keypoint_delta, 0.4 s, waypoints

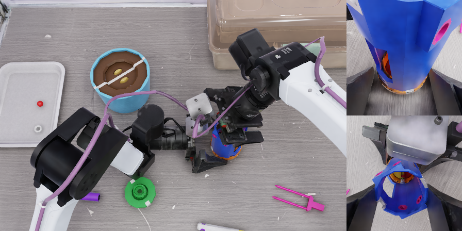R 95 738 313, -49 86 -12, -28 -2 96, 71. L 84 837 316, 99 10 3, 3 -2 -100, 88. Camera 856, -3 90 42, 100 4 0

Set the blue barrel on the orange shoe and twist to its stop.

R500500501497499510503501486 L503499499500498526500495478
